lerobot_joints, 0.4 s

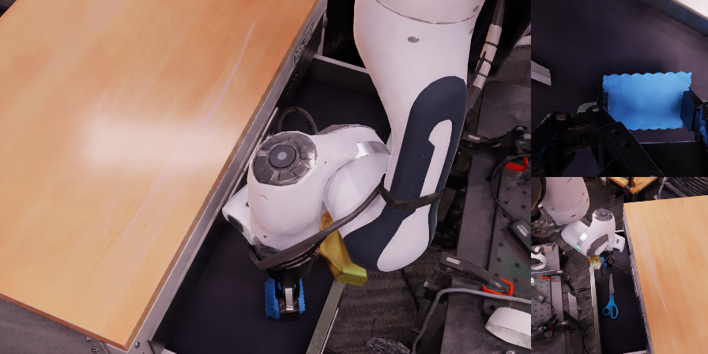R joints 12 38 9 -135 -22 170 19, 419 206 -188, -3 1 -100, -39 92 2, 52. Camera 313 591 713, 19 -53 -83, -94 -34 0
{"j1.pos": 12.4, "j2.pos": 37.5, "j3.pos": 8.9, "j4.pos": -134.9, "j5.pos": -22.5, "j6.pos": 169.5, "j7.pos": 19.3, "grip.pos": 62}

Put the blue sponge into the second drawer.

{"j1.pos": 14.9, "j2.pos": 38.2, "j3.pos": 6.7, "j4.pos": -134.2, "j5.pos": -23.5, "j6.pos": 170.7, "j7.pos": 21.0, "grip.pos": 94}
